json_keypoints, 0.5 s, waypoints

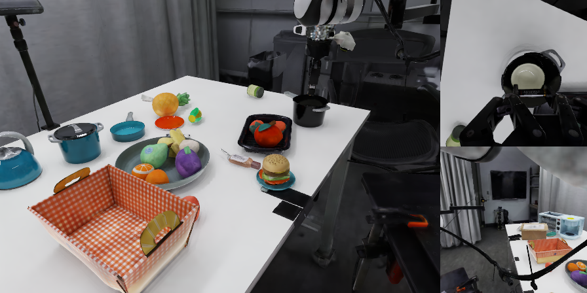R 291 -607 118, 1 -1 -100, 13 99 -1, 47. Camera 464 398 458, 12 -86 -49, -99 -13 -3
{"arm": {"points": [288.9, -605.3, 237.5, 286.2, -640.3, 118.0, 295.1, -573.8, 117.1]}}

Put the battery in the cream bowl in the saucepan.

{"arm": {"points": [290.3, -603.4, 216.4, 289.3, -617.8, 96.5, 293.1, -590.7, 96.3]}}
